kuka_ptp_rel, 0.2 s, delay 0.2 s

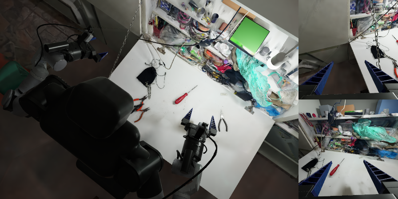R joints 42 -54 -8 -135 -24 2 -65, 343 -312 213, 93 27 -24, 27 -96 -3, 103. L joints 25 36 27 -142 56 59 97, 340 319 197, 78 -22 -59, -27 -96 -1, 103. Camera 60 -203 1276, 17 13 -98, 58 -81 0

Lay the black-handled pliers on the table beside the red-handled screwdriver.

R: PTP_REL {A1 -5.82, A2 -0.08, A3 4.65, A4 0.26, A5 -1.81, A6 3.69, A7 4.77}
